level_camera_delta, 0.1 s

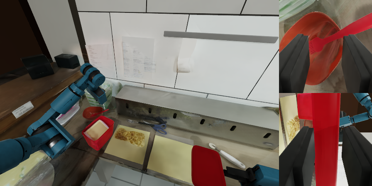R 359 531 207, -96 0 28, 0 -100 -1, 19. L -261 500 610, -10 92 38, 74 32 -59, 23. Base. Camera 689, 0 58 81, 100 -1 0

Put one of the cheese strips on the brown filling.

R500500500500500500488 L510521442493491509499 B500500500
